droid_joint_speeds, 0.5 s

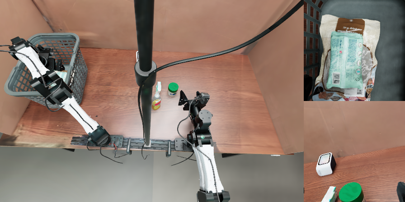R joints 6 0 0 -2 -4 17, 244 -213 209, 99 17 0, 16 -94 -29, 99. L joints 46 130 132 -73 13 37, 382 588 195, 38 8 -92, 11 -99 -4, 99. Camera -159 -11 880, 45 0 -89, 4 -100 2

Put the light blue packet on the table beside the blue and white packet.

[0.00, 0.00, 0.00, 0.00, 0.00, 0.00, 0.00, 0.00, 0.00, 0.00, 0.00, 0.00, 0.00, 0.00]
